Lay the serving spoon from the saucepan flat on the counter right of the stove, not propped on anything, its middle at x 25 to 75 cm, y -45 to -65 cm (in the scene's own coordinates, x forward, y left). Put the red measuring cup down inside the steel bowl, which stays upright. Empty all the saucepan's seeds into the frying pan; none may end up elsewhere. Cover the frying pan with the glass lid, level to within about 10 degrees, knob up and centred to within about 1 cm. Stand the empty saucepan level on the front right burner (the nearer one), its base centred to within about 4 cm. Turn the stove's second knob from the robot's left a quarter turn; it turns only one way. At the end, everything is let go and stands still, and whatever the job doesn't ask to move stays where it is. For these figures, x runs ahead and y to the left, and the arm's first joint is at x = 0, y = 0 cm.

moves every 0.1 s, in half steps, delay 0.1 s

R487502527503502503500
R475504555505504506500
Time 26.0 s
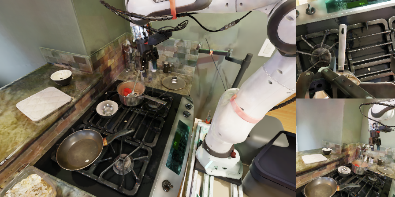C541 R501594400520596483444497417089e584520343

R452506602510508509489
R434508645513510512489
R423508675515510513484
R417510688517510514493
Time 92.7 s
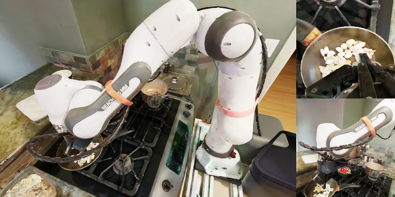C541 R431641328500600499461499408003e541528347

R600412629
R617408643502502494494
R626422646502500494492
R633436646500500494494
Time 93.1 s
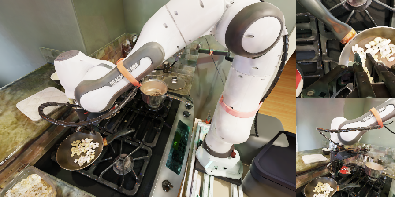C541 R441630347500600498458498409011e554523345

R633460646500500494508
R631476645498500493506
R630488643496500492512
R628494642496500492508
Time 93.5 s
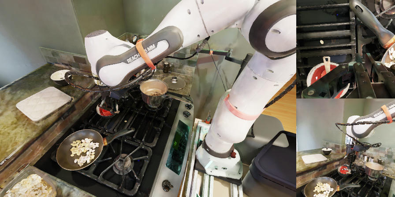C541 R458624370502600498455499411015e568520342

R624496641496500492512
R620494640496500492506
R619492642496500492511
R619492644498500493507
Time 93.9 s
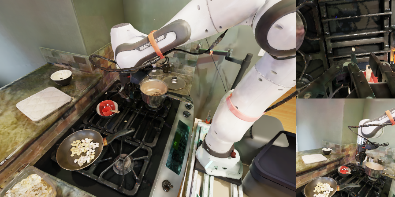C541 R476624393503600496452498412028e574520342

R619492648499498491512
R619494650499498491506
R617494649499498489511
R614494651497498489506
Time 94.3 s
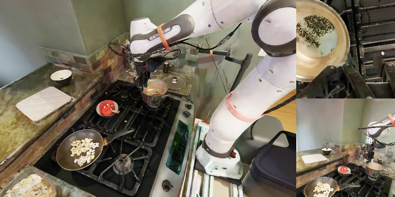C541 R493624415504600495450498414041e577520343

R611494656497498489513
R607494661495498488509
R605496667496498486513
R604500671496498486506
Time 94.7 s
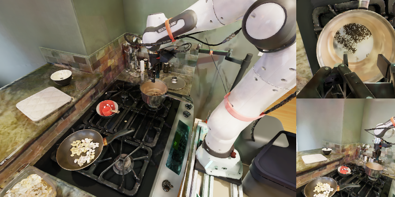C541 R510623436504600495448498415053e577520348

R604504672494498486511
R605506673494500486506
R604522671494500486509
R601538667494500486505
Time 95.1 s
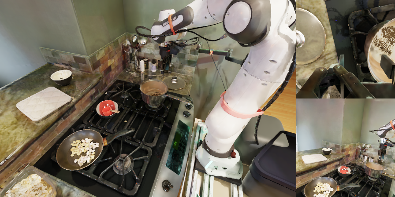C541 R524623456505600495446498416063e573521356

R592564656492498485500
R583584651492498487500
R570606639493498489500
R563622635495498490500
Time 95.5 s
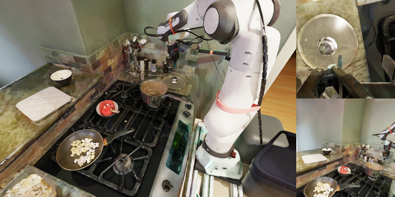C541 R542631478509599493443499418068e565526372

R544616608496498492500
R528604584498496493500
R509566559497494495500
R498534541499494496500
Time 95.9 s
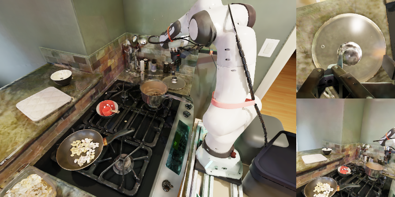C541 R550647490511599491442499419068e560534386

R492510531501494498500
R494500525501494498500
R495498522501494498500
R497502518501494498500
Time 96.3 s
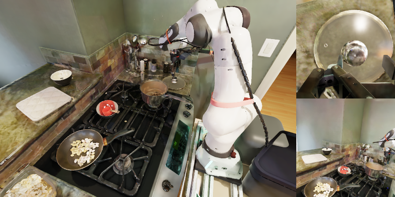C541 R550650492512599491442499419068e558536389

R498504514
R499508510
R500508506
R501504503
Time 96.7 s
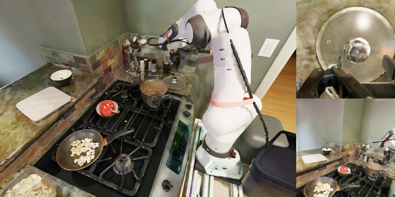C541 R550649494512599492444500417068e558537390

hold
R501496496
R500494494
R500494494
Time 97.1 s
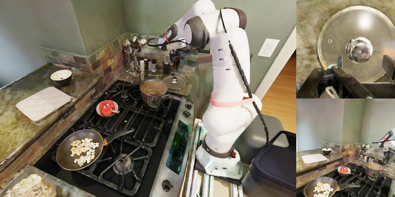C541 R550651495513599492444500417068e557538391

R498496493
R498496493
R498496493
R499496496
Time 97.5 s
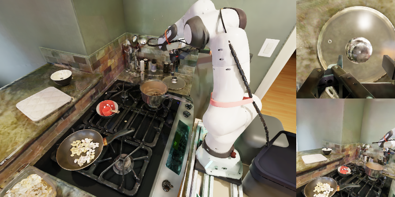C541 R550650495513599491444500417068e557538391

R501496496
R501496496
R501496496
R499496496
R499498496
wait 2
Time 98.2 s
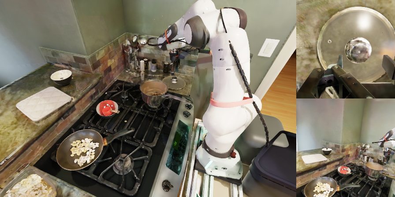C541 R550650495513599491444500417068e557538390

R499502496
R499504496
R502520494
R504538495
R503554497
R501564504
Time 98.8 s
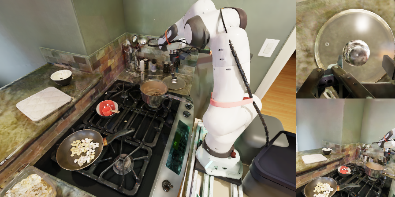C541 R550651493513599490444499417068e557537390

R498570512
R497572518
R496556520
R497540522
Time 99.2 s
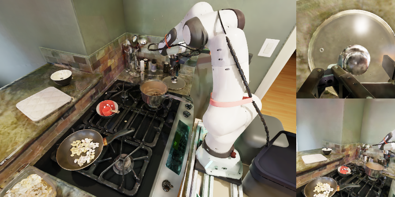C541 R551658491513599489443498418068e557539392

R497524522
R497516522
R497512522
R497512522
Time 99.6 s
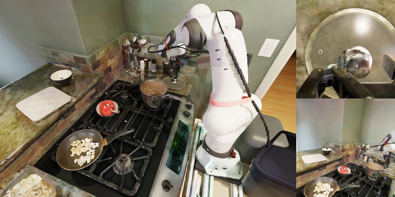C541 R551661491513599489443498418068e556540393

R498512518
R500512515
R501510511
R501504509
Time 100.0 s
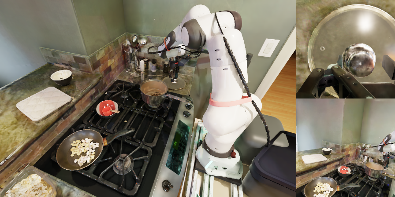C541 R550663493513599491444500417068e556541394

R500500506
R499496504
R497496501
hold
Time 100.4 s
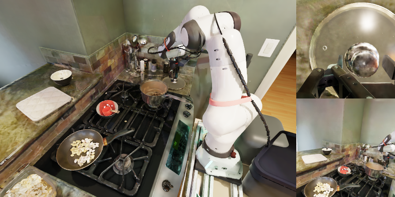C541 R550663494513599492444500417068e556541394

hold
R501500496
R501500496
R501500496
R501500496
R501500496
R501500496
R501498496
R501498496
hold
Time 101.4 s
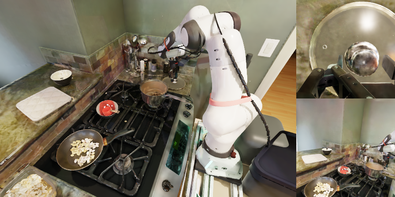C541 R550663494513599491444500417068e555541394

hold
hold
R501498498498500499460
R500498500498500499460
